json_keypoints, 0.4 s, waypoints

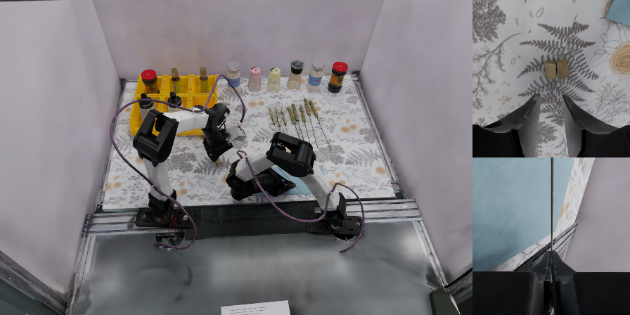R 138 -155 47, 53 -73 -43, 27 -34 90, 1. L 255 141 45, 10 -24 -96, -93 -38 0, 24. Camera -593 17 1155, 61 3 -79, 4 -100 0
{"right": {"points": [73.7, -67.4, 98.6, 134.8, -151.0, 37.2, 140.5, -158.1, 56.0]}, "left": {"points": [242.7, 170.7, 160.3, 234.6, 133.1, 44.5, 275.4, 149.7, 44.6]}}

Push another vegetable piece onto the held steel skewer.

{"right": {"points": [73.6, -67.3, 98.5, 135.0, -151.2, 37.5, 140.4, -157.9, 55.6]}, "left": {"points": [243.3, 170.8, 156.6, 234.1, 134.2, 40.4, 275.8, 151.2, 40.5]}}
